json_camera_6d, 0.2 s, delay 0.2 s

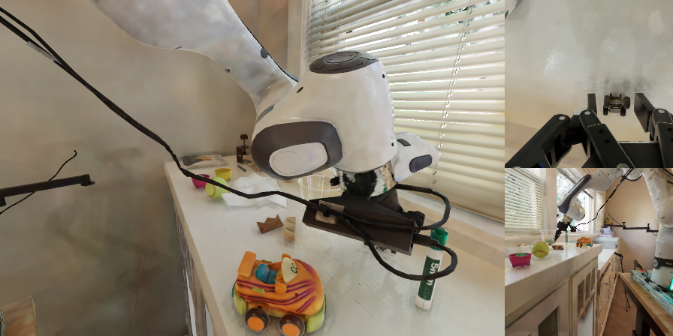R 236 136 454, 41 74 54, -73 -8 67, 43. Camera 281, -1 -96 -28
{"arm": {"position": [0.236, 0.136, 0.454], "rotation": [-0.542, 0.670, -0.508, -0.735, -0.084, 0.673], "gripper": 0.043}}

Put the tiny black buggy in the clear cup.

{"arm": {"position": [0.234, 0.137, 0.454], "rotation": [-0.542, 0.668, -0.510, -0.735, -0.082, 0.673], "gripper": 0.043}}
